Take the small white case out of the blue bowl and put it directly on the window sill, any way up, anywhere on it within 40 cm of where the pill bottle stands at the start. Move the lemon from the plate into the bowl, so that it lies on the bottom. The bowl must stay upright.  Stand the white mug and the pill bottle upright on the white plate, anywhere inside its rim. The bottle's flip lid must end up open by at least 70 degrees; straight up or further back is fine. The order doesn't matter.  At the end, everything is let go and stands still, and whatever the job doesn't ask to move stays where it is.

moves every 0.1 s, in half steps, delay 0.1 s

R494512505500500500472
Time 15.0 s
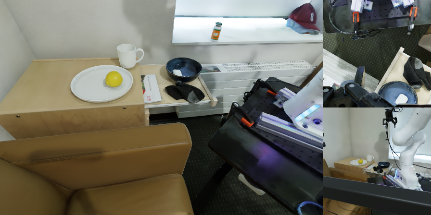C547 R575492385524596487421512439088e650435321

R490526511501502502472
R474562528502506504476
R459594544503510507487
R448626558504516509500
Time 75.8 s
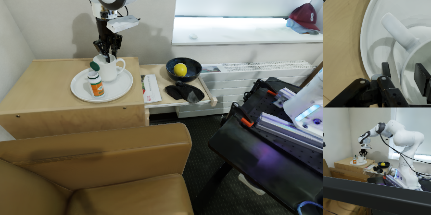C547 R449595412496600495444493417036e561495379

R505486497
R504472500
R505436502
R508402503
R523364493498500501540
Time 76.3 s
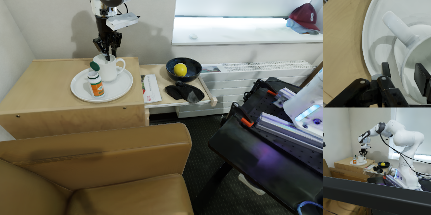C547 R449590413496600496444494417036e562492379

R539340484497500499540
R564350467495500498540
R588370453494500496539
R590410452492500497530
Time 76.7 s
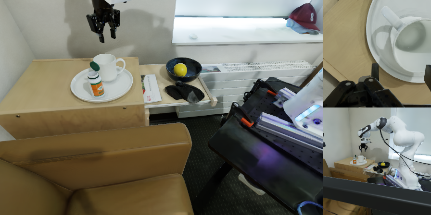C547 R451568413495600498444495417068e566481378

R585442455492500497520
R567472463493500499510
R546490471494500501500
R529498477495500503500
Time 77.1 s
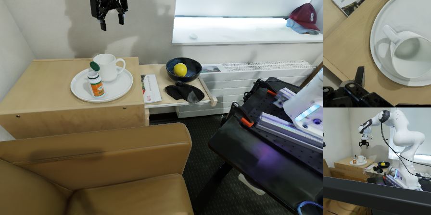C547 R458560410498600497445496417088e572469377

R517500481493502503500
R512500483494502505500
R510496484494502505500
R511498486495500504500
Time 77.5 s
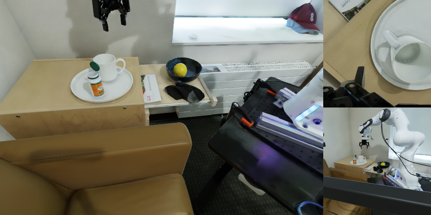C547 R460560409498600497444496417088e574467377

R514502487
R512508488
R508510489
R502510495
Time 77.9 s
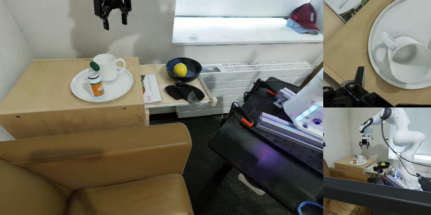C547 R461560408496600495444494418088e576465377

R499506498
R496502502
R495498504
R495498504
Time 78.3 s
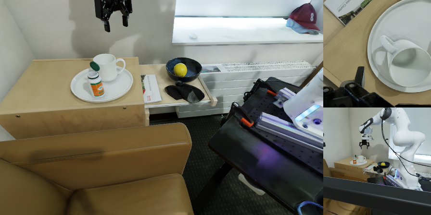C547 R462561407496600495444494417088e576464377

R495498504
R495498503
R495498503
R496500502
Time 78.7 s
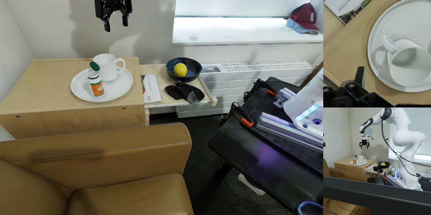C547 R462560407496600495444494417088e576464377

hold
hold
hold
hold
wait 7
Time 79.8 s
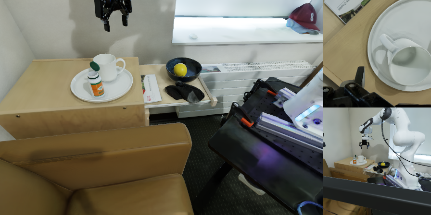C547 R461561407496600495444493417088e576465377

hold
hold
hold
hold
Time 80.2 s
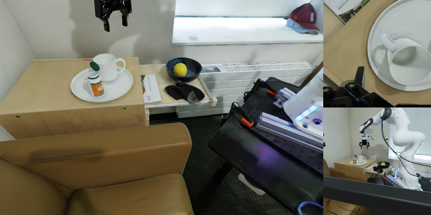C547 R461561408496600495444493417088e575465377

hold
hold
hold
hold
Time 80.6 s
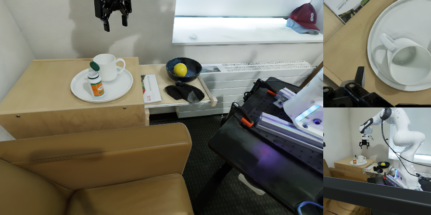C547 R461561407496600495444493417088e575465377

done
